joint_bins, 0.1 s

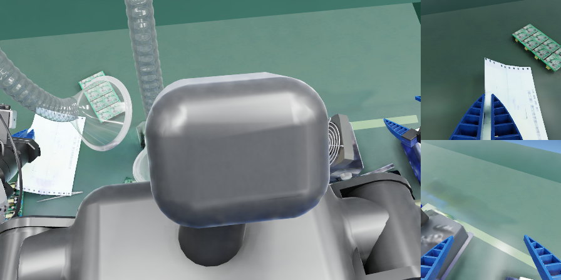R joints 10 -57 -17 -64 58 -60 -1, 347 -510 176, 73 40 -56, 48 -88 0, 102. L joints -1 26 22 -83 -121 -48 -42, 436 418 90, 75 -15 -65, -19 -98 0, 9. Camera -100 12 1124, 41 -5 -91, -11 -99 0

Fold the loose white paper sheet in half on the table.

128 128 128 128 128 128 128 255 126 129 128 129 128 128 127 0
